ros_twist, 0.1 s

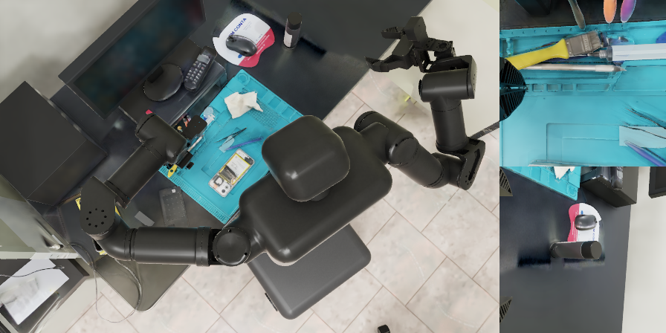R 259 -440 248, 74 32 -59, 38 -93 -2, 94. L 330 214 47, 1 0 -100, -96 -28 -1, 2. Camera -36 206 1445, 16 -12 -98, -57 -82 0

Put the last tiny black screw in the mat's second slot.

right_twist: {linear: {x: 0.000, y: 0.000, z: 0.000}, angular: {x: 0.00, y: 0.00, z: 0.00}}
right_gripper: {position: 0.094}
left_twist: {linear: {x: 0.010, y: -0.003, z: -0.024}, angular: {x: 0.02, y: -0.03, z: -0.01}}
left_gripper: {position: 0.000}
